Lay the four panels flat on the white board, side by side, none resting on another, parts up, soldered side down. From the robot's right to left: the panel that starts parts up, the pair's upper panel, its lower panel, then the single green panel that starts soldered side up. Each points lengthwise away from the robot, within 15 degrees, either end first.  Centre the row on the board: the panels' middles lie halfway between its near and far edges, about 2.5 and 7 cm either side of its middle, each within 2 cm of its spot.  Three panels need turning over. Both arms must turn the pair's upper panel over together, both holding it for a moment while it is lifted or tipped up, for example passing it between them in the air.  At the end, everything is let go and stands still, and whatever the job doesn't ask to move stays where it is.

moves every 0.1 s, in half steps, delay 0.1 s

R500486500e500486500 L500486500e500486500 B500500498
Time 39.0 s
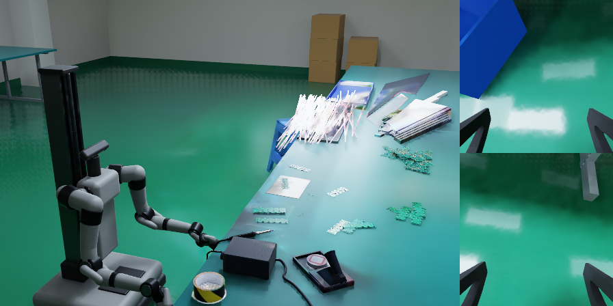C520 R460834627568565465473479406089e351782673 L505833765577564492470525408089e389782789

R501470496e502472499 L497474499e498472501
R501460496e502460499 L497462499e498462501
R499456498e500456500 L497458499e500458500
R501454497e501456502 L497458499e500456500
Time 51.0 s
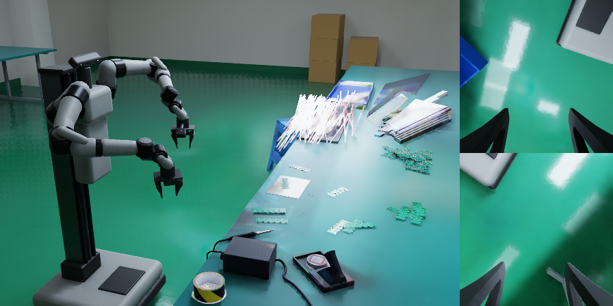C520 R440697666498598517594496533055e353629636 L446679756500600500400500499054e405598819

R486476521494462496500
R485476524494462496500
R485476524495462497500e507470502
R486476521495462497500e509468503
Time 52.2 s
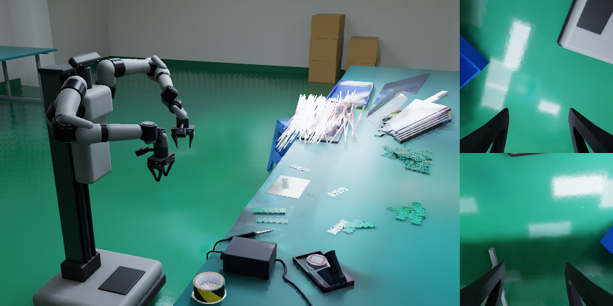C520 R431684680497600505538497592055e358618637 L446678755501600500400501500054e405596818

R493486517499478498500e511474507
R492488515499480498500e509468508
R498482513499480496500
R499482515499480496500
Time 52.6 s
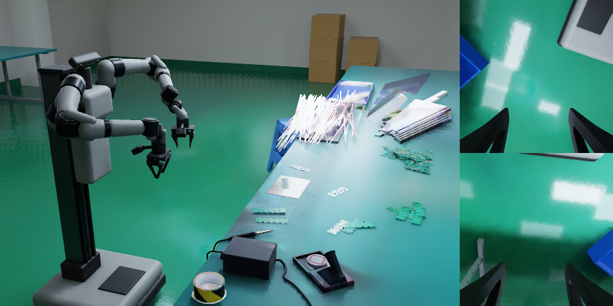C520 R429682683497600502521498598055e360615639 L446678755501600500400501500054e405596818

R496486514499482498500
R497492509499490498500
R497492509499490498500e504478507
R495492510499486498500e507474508
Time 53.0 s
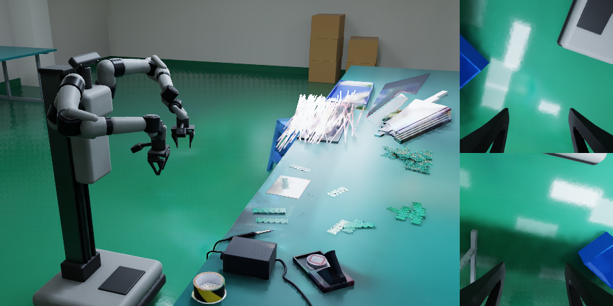C520 R428680685499600501511499599055e361613639 L446678755501600500400501500054e405596818

R498484513501482497500
R501488508500490500500
R502494506 Le498488494
R501494504 Le498488494
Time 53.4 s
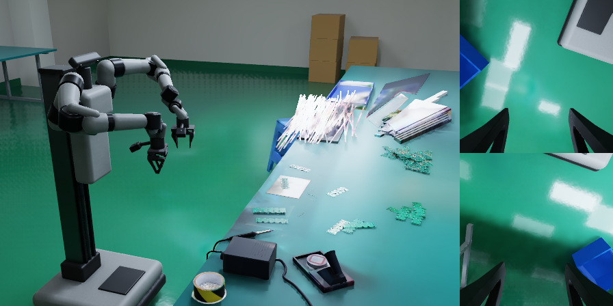C520 R428679687499600500503500600055e362611640 L446679755500600500400500500054e405596818

L504494499
L504496499
hold
B505500500
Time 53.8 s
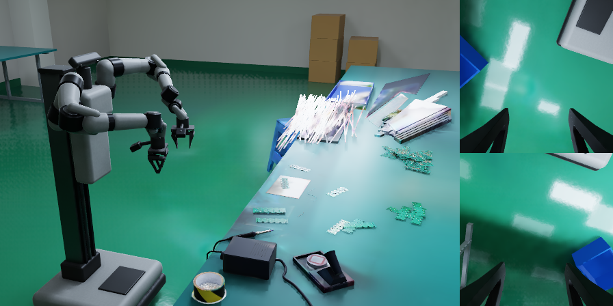C520 R428679687499600500503500600055e363611640 L446679755500600500400500500054e405595817

B510500500
B515500500
B518500500
B518500500
B518500500
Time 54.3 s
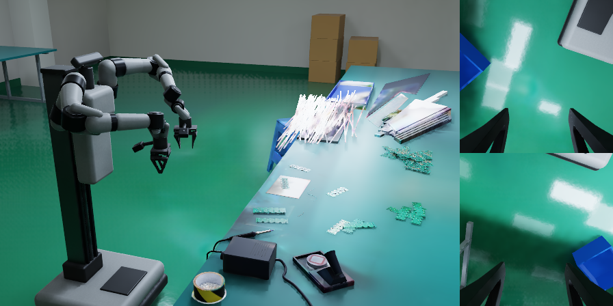C520 R431679686500600500503500600055e366611640 L450678754501600500400501500054e408595816

B518500500
B519500499
B519500499
B519500500
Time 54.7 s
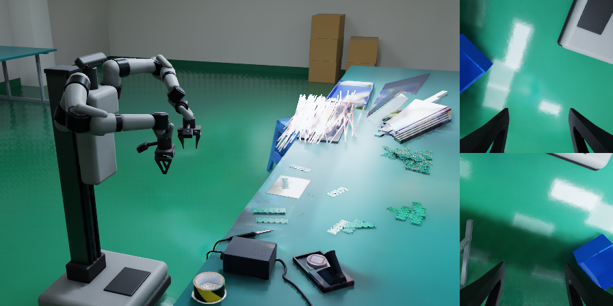C520 R436679684499600500503500600055e370611638 L454679753501600500400501500054e412595815

B519500500
B518500499
B518500499
B518500500
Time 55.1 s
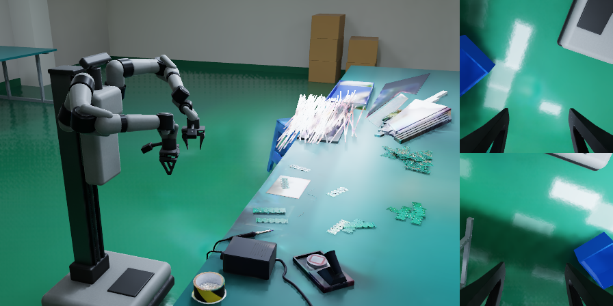C520 R440679683499600500503500600055e375611637 L459679751500600500400500500054e417595813

B519500500
B519500499
B519500499
B519500499
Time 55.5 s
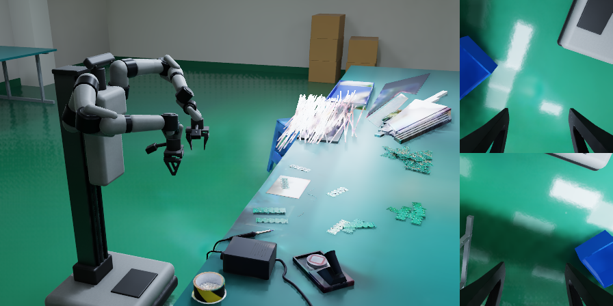C520 R445679681499600500503500600055e379611635 L463679750501600500400501500054e422595812

B518500500
B518500500
B518500499
B518500499
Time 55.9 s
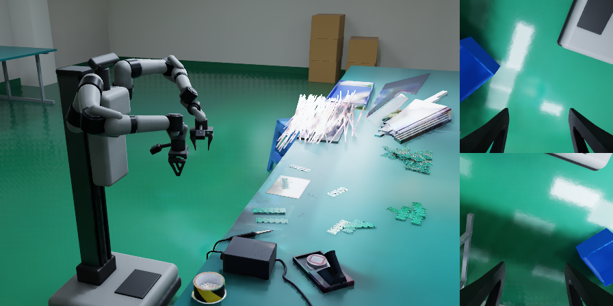C520 R449679680499600500503500600055e384611633 L468679748501600500400501500054e427595810

B519500499
B519500500
B519500500
B519500499
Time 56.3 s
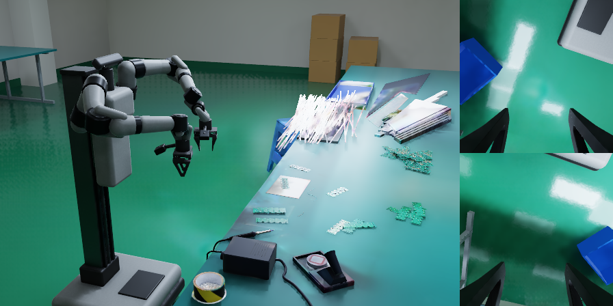C520 R454679678499600500503500600055e388611632 L473679746501600500400501500054e431595808

B518500499
B518500499
B518500500
B519499500
